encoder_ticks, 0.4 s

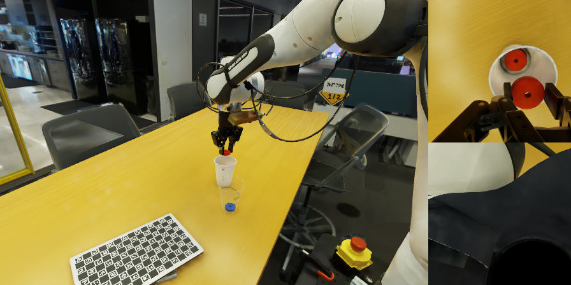R joints -11 20 -7 -108 3 128 -7, 601 -183 152, -1 0 -100, 21 98 0, 36. Camera 120 451 561, 59 -68 -43, -74 -67 4
1927,2276,1970,820,2079,3509,1971,36

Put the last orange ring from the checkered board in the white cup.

1925,2315,1973,804,2086,3568,1966,0
